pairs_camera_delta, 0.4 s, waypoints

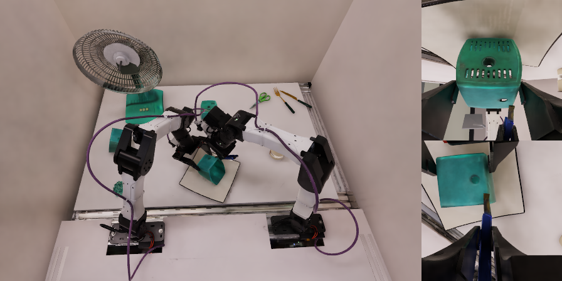R 42 56 927, -27 33 90, 61 -67 43, 13. L -34 84 997, 39 70 60, 56 -69 45, 77. Camera 964, 0 -55 -84

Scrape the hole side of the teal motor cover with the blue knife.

R: position x=-2 y=+6 z=-4 rotation rx=-0.8 ry=-0.3 rz=-1.0 grip=-13 | L: grip=-23
